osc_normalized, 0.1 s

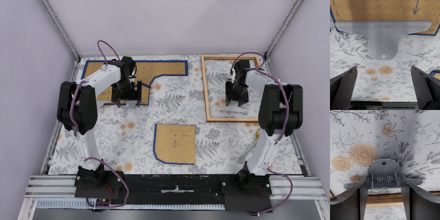R 387 -302 30, 22 -3 -98, -2 -100 2, 50. L 347 215 62, 10 1 -99, 6 -100 0, 86. Camera -126 1 855, 49 4 -87, 4 -100 -2

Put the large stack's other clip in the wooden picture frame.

[-0.001, -0.004, 0.000, 0.009, -0.002, 0.001, 0.78, 0.007, 0.000, 0.009, -0.002, -0.007, -0.001, -0.99]
